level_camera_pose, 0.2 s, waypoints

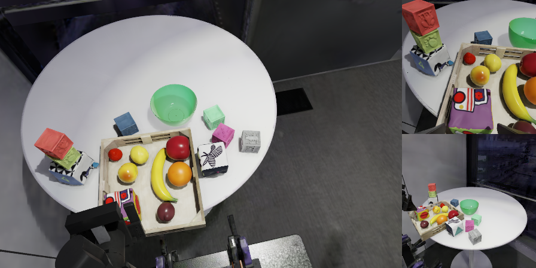R -204 652 122, -25 51 82, 96 -1 30, 74. Camera 766, 0 88 48, 100 0 0
R449663280475551582596499530074

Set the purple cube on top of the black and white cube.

R449665280476552582596498530074
